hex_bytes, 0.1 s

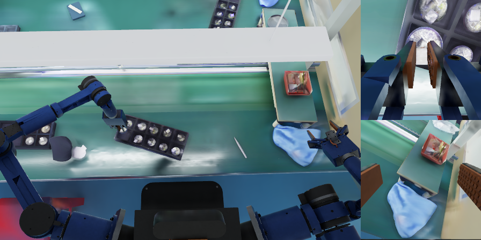R 519 937 351, -5 60 80, 88 -35 32, 75. L -277 1208 445, 1 100 1, 100 -1 2, 12. Camera 1295, 0 93 38, 100 0 0

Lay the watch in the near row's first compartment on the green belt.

8008008008008008000008AF7D481C8017F16B5FFF
